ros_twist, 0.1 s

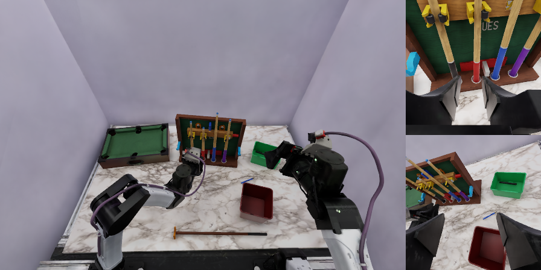R 280 -278 329, 96 7 -27, -3 -94 -35, 90. L 429 8 131, 96 -28 -2, -29 -96 -1, 34. Camera -96 -5 840, 68 -2 -73, -2 -100 1

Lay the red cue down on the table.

right_twist: {linear: {x: 0.000, y: 0.000, z: 0.000}, angular: {x: 0.00, y: 0.00, z: 0.00}}
right_gripper: {position: 0.090}
left_twist: {linear: {x: 0.024, y: -0.019, z: -0.012}, angular: {x: 0.00, y: 0.00, z: 0.00}}
left_gripper: {position: 0.034}
